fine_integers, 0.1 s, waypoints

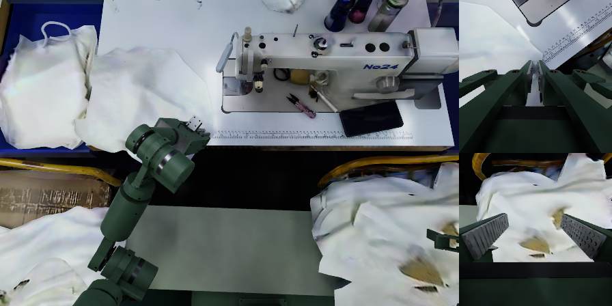R 316 -438 314, 28 0 -96, -2 -100 0, 85. L 584 202 321, 34 -25 -91, -60 -80 0, 8. Camera 289 130 1182, 27 0 -96, 0 -100 0
31557,-43773,31394,31089,-283,4448,8520,58411,20198,32081,27900,-9254,6178,841

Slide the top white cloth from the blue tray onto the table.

31557,-43773,31394,31089,-284,4448,8520,58181,19550,32131,27838,-9381,6173,0
